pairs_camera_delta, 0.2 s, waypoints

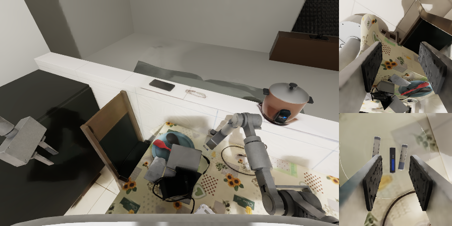R 259 176 954, -8 47 88, 75 -55 36, 29. L -505 191 692, 30 67 68, -12 -68 73, 42. Base. Camera 850, -1 -73 -68

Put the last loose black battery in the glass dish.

R: position x=+4 y=-19 z=-45 rotation rx=-0.3 ry=+0.2 rz=-0.5 grip=+16 | L: position x=-1 y=+0 z=+0 rotation rx=-0.4 ry=+0.3 rz=+0.3 grip=+1 | base forward=+0 left=+0 turn_left=+0.0
